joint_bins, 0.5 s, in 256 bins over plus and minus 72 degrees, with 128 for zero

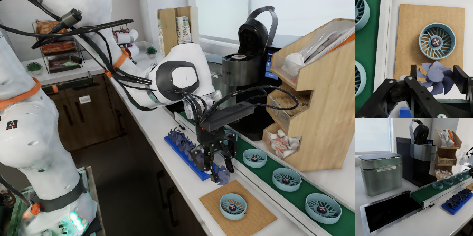R joints -7 -9 -20 -151 -47 145 -77, 382 -248 76, 0 -41 -91, -100 2 -1, 50. Camera 95 -566 488, 41 77 -48, 85 -52 -10

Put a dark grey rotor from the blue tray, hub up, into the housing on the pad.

130 146 138 131 79 99 183 30
